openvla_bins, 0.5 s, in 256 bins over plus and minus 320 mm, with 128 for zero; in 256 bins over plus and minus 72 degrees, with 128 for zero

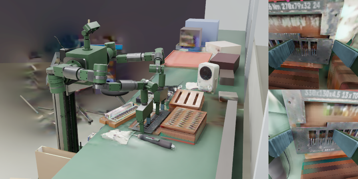R 67 220 1730, 5 90 44, 43 -41 80, 86. L 172 142 1939, -4 97 25, 43 -21 88, 86. Camera 832, 0 -94 -34

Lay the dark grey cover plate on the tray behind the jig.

127 130 126 128 128 128 255 130 128 131 128 128 128 255
